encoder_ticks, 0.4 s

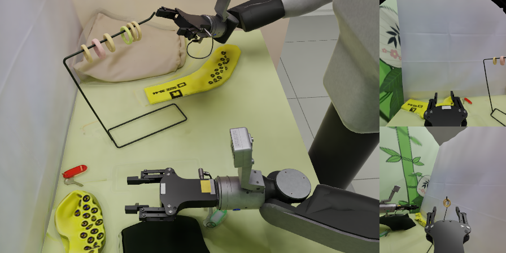R joints -17 37 -6 -93 42 -49 40, 396 -185 255, 59 66 46, 64 -73 23, 63. L joints 11 29 31 -103 -15 -16 34, 474 190 162, 100 0 9, 0 -100 0, 44. Camera 394 460 635, -3 -66 -75, -100 7 -1
1856,2470,1975,987,2525,1487,2506,63,2171,2381,2403,872,1872,1865,2436,44

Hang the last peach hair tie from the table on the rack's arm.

1835,2464,1999,977,2533,1488,2527,64,2171,2381,2403,872,1872,1865,2436,45
